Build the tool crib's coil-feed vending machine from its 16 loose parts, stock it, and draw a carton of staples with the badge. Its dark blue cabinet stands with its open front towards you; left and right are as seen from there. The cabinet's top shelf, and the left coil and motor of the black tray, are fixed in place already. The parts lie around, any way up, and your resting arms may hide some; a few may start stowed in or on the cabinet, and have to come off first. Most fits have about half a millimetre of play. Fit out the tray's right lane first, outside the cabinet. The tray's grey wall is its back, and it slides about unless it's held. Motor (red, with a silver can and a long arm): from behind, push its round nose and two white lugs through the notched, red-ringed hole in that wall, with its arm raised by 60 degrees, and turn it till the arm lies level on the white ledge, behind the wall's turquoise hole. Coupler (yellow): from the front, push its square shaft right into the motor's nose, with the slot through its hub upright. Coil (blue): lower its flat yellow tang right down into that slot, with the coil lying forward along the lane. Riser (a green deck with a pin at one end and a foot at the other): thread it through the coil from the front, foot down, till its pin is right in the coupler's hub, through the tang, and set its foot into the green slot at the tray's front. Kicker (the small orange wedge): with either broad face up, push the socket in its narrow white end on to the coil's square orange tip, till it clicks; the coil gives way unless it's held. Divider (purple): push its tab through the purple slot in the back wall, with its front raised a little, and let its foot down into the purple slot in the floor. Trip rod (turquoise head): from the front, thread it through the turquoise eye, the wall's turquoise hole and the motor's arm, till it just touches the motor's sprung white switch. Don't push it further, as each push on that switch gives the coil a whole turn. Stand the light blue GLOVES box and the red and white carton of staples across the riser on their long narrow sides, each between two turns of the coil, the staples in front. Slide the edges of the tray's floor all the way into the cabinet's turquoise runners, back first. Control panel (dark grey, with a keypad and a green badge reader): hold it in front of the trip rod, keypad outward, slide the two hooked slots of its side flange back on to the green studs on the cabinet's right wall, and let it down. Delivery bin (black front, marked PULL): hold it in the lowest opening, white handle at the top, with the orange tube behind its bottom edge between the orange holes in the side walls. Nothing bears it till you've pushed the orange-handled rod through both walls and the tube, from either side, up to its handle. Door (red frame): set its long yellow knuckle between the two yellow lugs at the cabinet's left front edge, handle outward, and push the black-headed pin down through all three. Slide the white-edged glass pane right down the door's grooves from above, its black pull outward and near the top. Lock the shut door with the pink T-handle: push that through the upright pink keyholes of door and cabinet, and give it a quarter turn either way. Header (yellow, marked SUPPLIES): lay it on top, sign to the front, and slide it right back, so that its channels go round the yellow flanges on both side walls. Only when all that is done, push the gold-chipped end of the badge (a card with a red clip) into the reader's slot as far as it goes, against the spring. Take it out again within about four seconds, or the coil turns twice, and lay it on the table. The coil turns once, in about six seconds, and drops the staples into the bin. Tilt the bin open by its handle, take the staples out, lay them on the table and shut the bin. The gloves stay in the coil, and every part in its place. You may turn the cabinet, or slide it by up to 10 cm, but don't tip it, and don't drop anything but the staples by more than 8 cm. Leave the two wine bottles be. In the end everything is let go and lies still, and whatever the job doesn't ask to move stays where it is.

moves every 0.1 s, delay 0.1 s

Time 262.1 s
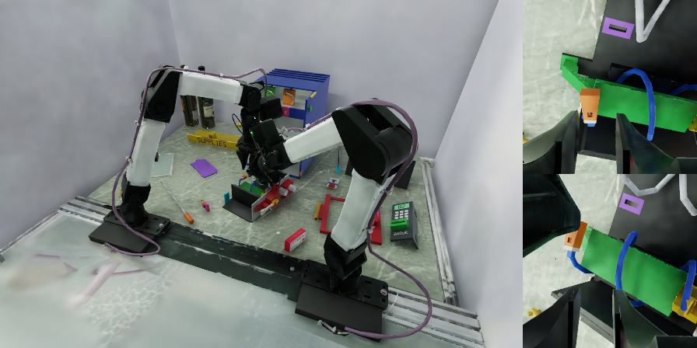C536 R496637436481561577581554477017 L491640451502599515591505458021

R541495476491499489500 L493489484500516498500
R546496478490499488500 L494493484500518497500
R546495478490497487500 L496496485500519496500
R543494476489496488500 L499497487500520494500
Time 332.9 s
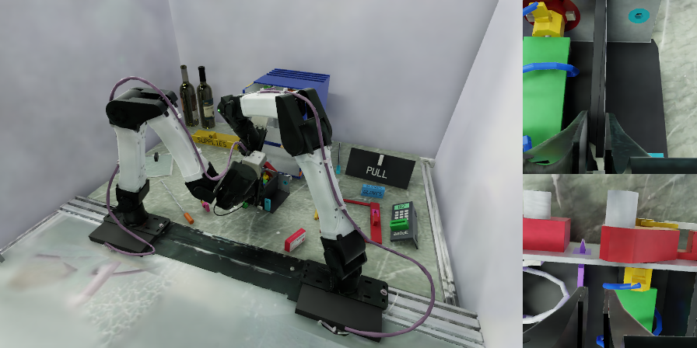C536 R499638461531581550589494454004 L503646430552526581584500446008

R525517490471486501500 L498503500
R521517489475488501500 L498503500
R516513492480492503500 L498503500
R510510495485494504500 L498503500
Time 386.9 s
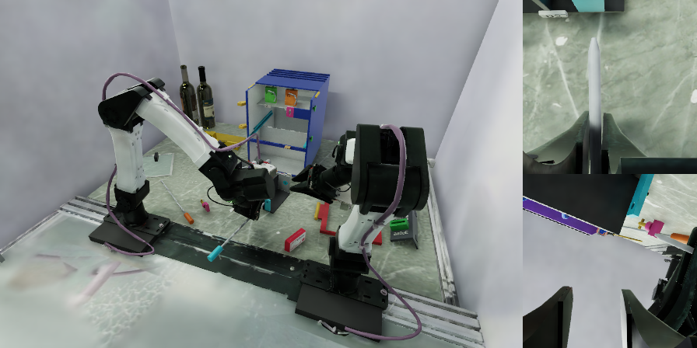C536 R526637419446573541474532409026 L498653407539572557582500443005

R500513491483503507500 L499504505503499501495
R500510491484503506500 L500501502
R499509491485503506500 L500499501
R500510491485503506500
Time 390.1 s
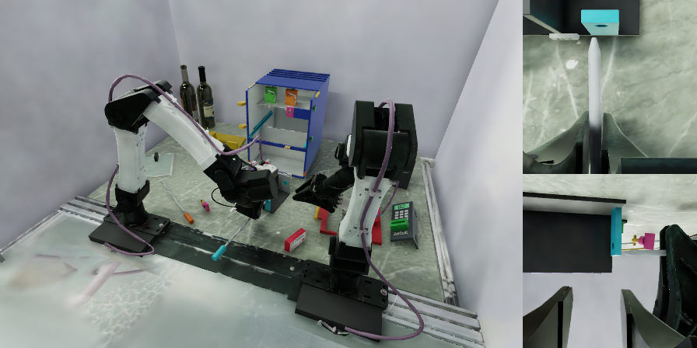C536 R529646418442578521467501406026 L499656411537571560584503445005

R500502499 L507503498
R500502499 L507503498
L507503499
L506503499
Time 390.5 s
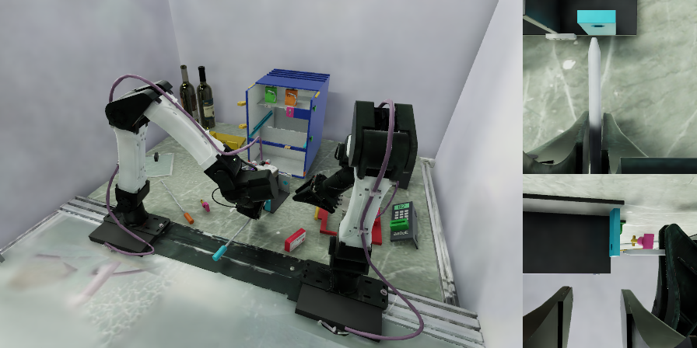C536 R529646418442578521467500406026 L500656411537571560584503445005

L504502500
hold
hold
hold
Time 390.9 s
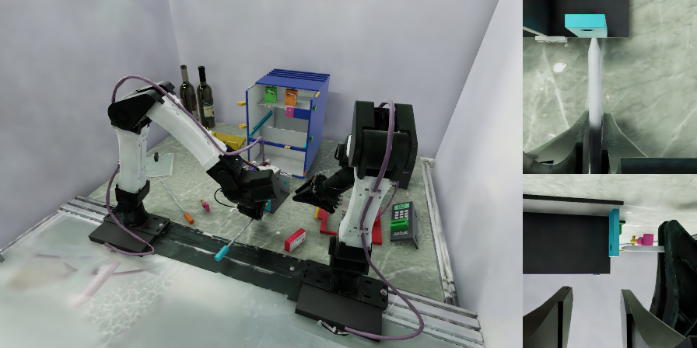C536 R529646417442578521467500406026 L501657411537572558584502445005

hold
hold
L499499501
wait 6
L499499502
L499499504
L499499506500498500495
L499499506
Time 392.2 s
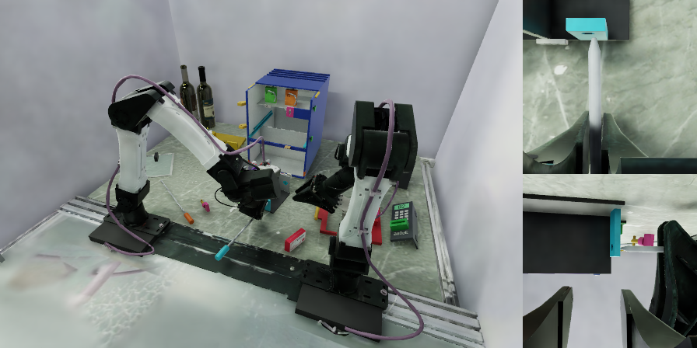C536 R529646418442578521467501406026 L501657412537572559584502445005

L499499506
L499499505500498499495
L499499503
L499499503
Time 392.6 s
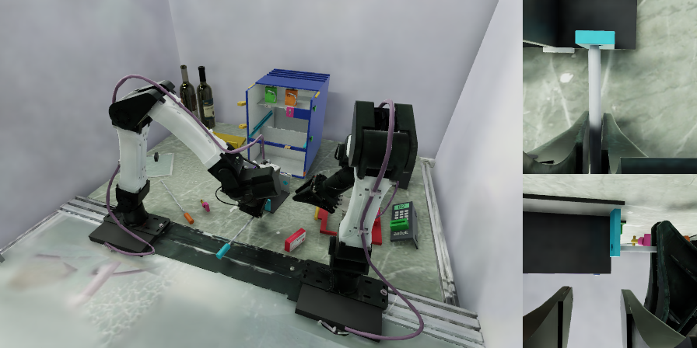C536 R529646418442578521467501406026 L501657413536572559584502446005

L499499503
L499499503
L499499503
L498499502
L498499502
L498499501
L498499501
L498499501
L498499501
L498499501
L498499501
L498499501
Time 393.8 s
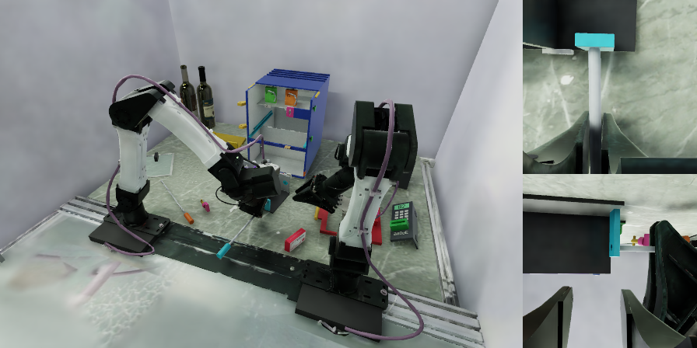C536 R529646418442578521467501406026 L501657414536572559585501447005

hold
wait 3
L502499503500501500495
L504499506500502498495
L505499507
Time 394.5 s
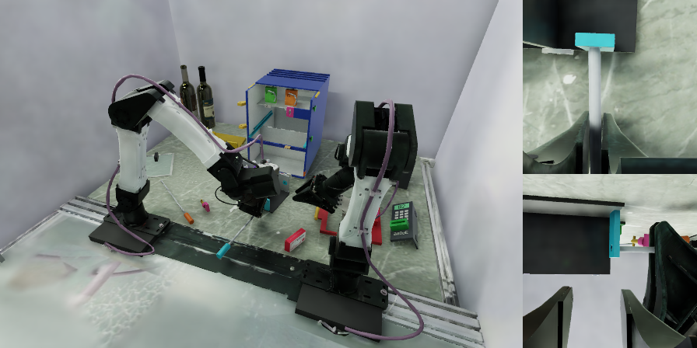C536 R529646418442578521467500406026 L501657414536572559585501447005

L507500508499503497495
L510499506498504496495
L511499504497504496495
L512499503497505496495
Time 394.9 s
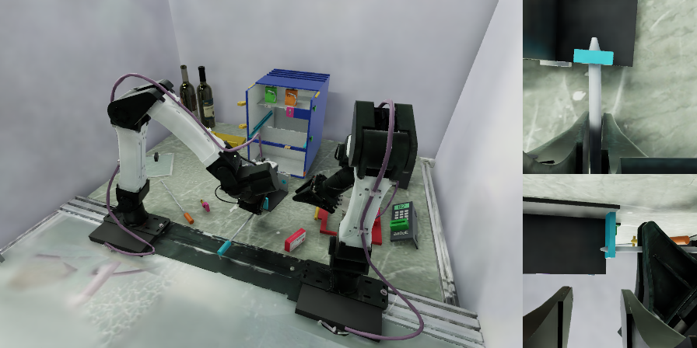C536 R529646418442578521467500406026 L501657417537571560585499448005

L513499502497505496495
L513500501497505496495
L513499501498505496495
L514499501499505496495
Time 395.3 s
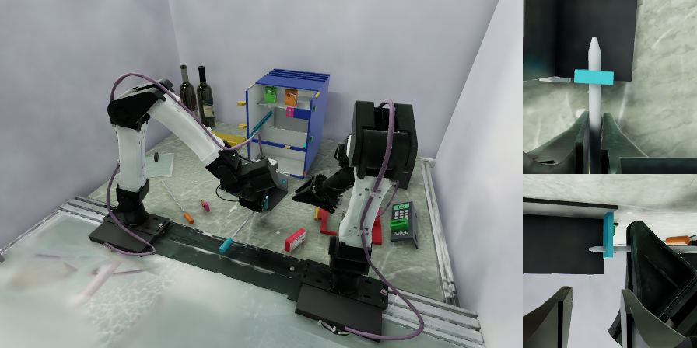C536 R529646418442578521467500406026 L502657420539570560585498447005

L513499500499505497495
L512499499499504497495
L511499497499504497495
L511500496498504498495
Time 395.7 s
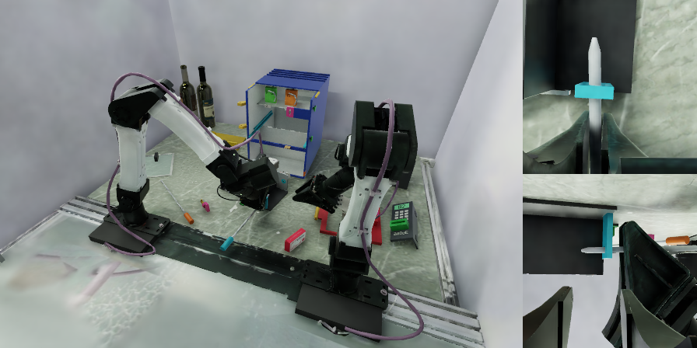C536 R529646418442578521467500406026 L503657421540569560585497447005

L510500495498504498495
L510500495498504498495
L510500495498503498495
L510500495498503497495
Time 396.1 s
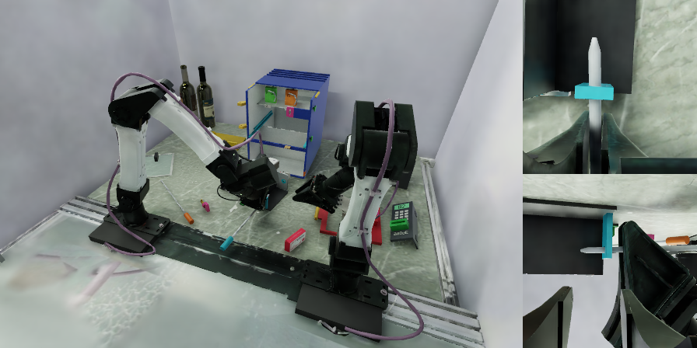C536 R529646418442578521467500406026 L503657421540569560584498446005

L509500495498503498495
L508501495498502498495
L505501495
L504501496
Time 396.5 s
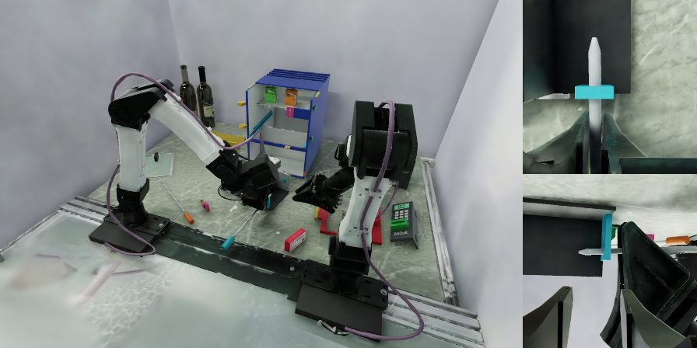C536 R529646418442578521467500406026 L505656421543569559583496445005

L502502497
L502502498
L502501498
L502500499
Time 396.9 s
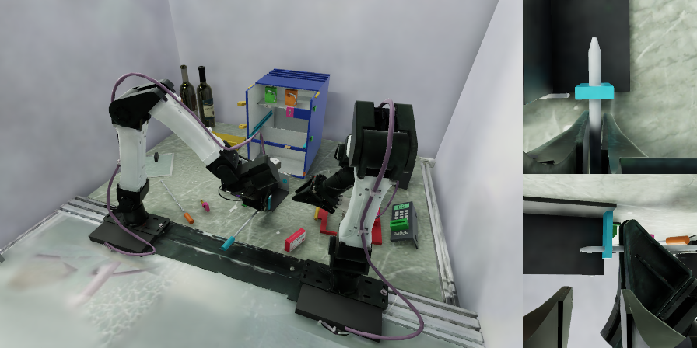C536 R529646418442578521467500406026 L505657421543569558583495444005

L502499500
L501499501
hold
hold
